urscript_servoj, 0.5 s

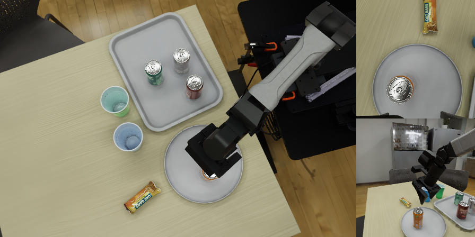R joints 30 107 76 -31 2 4, 360 209 176, 43 22 -88, 44 -90 -1, 74. Camera 490 322 1104, -6 -25 -97, -97 25 -1
servoj([0.5296, 1.8620, 1.3312, -0.5385, 0.0262, 0.0646])
rq_move(0)

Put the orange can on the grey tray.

servoj([0.5907, 1.9787, 1.4105, -0.5640, 0.0333, 0.0824])
